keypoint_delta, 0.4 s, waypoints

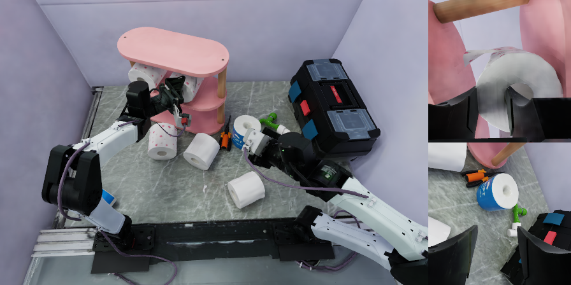R 153 634 395, -47 45 76, 46 -61 65, 55. L -105 583 610, 76 12 63, -19 98 3, 32. Camera 860, 0 85 53, 100 -1 0

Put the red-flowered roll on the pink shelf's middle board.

R500500500502498503498503497 L483506507515446493496508497
